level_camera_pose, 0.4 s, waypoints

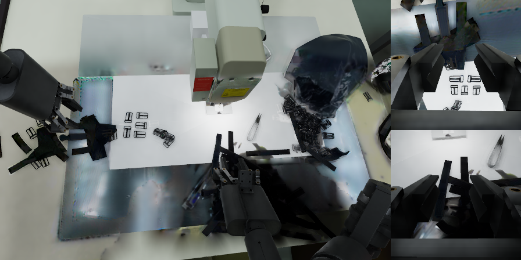R 148 551 76, 2 74 68, 100 0 -3, 35. L -259 532 187, 8 100 0, 3 0 100, 34. Camera 640, 9 95 29, 100 -9 0
R537638269502574568600500497035 L435633297508600500503500600034

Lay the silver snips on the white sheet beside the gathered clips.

R554648293525572565594499465036 L435633297508600500503500600036
